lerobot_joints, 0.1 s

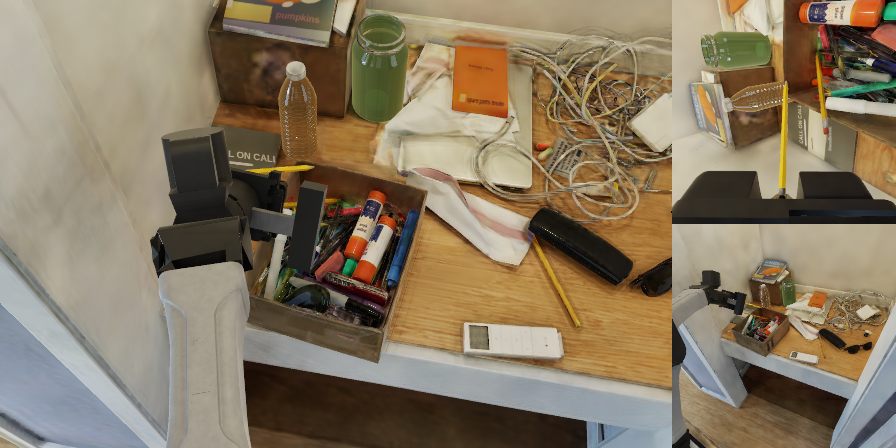R joints 24 127 117 -30 15 107, 575 256 209, 79 6 -62, -62 2 -79, 5. Camera 165 6 816, 52 13 -84, 25 -97 0
{"j1.pos": 24.3, "j2.pos": 127.1, "j3.pos": 117.0, "j4.pos": -29.8, "j5.pos": 15.3, "j6.pos": 106.6, "grip.pos": 6}

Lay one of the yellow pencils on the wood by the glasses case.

{"j1.pos": 24.2, "j2.pos": 123.1, "j3.pos": 115.4, "j4.pos": -30.4, "j5.pos": 16.6, "j6.pos": 108.0, "grip.pos": 0}
